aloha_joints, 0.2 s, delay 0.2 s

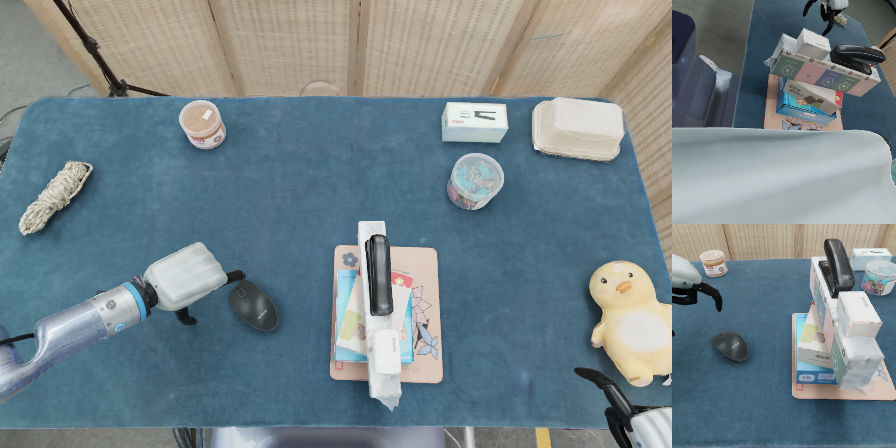R joints -7 -52 -10 -103 -110 96 4, 204 -338 225, 25 77 -59, 92 1 40, 104, tips -34 66 138, -40 155 144, -43 71 94, -50 77 71, -59 81 52. L joints -52 -61 1 -91 100 38 -3, 371 189 102, -14 -14 -98, 70 -71 0, 91, tips -12 71 139, -4 148 152, 13 75 101, 26 80 83, 41 83 71. Camera 230 -24 836, 36 1 -93, 2 -100 -1
[-0.900, -1.064, 0.017, -1.591, 1.745, 0.668, -0.057, 0.87, -0.012, 0.071, 0.139, -0.004, 0.148, 0.152, 0.013, 0.075, 0.101, 0.026, 0.080, 0.083, 0.041, 0.083, 0.071, -0.119, -0.902, -0.174, -1.805, -1.926, 1.677, 0.076, 1.00, -0.034, 0.066, 0.138, -0.040, 0.155, 0.144, -0.043, 0.071, 0.094, -0.050, 0.077, 0.071, -0.059, 0.081, 0.052]

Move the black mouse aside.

[-0.867, -1.337, -0.123, -1.616, 1.231, 0.561, 0.621, 0.85, -0.012, 0.070, 0.140, -0.004, 0.148, 0.152, 0.013, 0.075, 0.101, 0.026, 0.080, 0.083, 0.041, 0.083, 0.071, -0.119, -0.902, -0.174, -1.805, -1.926, 1.677, 0.076, 1.00, -0.034, 0.066, 0.138, -0.040, 0.155, 0.144, -0.043, 0.071, 0.094, -0.050, 0.077, 0.071, -0.059, 0.081, 0.052]
